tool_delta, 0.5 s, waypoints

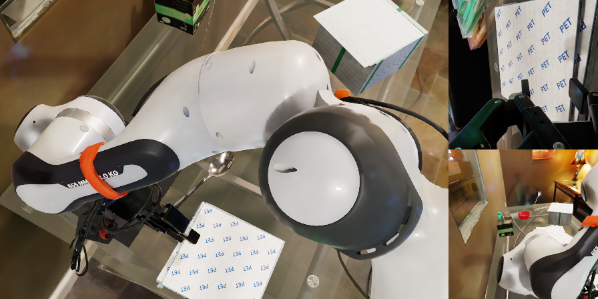R -30 737 181, 73 57 -38, -51 82 25, 48. Camera 801, 5 89 45, 100 -6 0

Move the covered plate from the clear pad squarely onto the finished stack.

R498505496496499501525
